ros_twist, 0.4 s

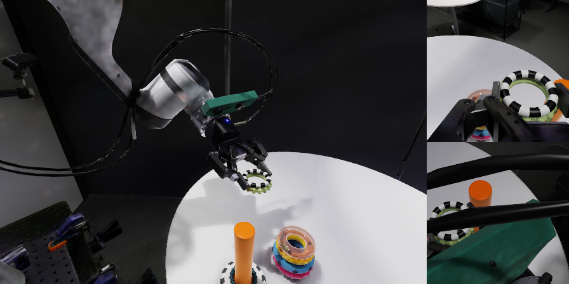R 509 -283 243, -15 -90 -42, -99 16 1, 64. Camera 196 -486 533, 60 65 -47, 73 -69 -1

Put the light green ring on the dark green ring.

twist: {linear: {x: -0.171, y: -0.088, z: -0.029}, angular: {x: 0.00, y: 0.00, z: 0.00}}
gripper: {position: 0.046}
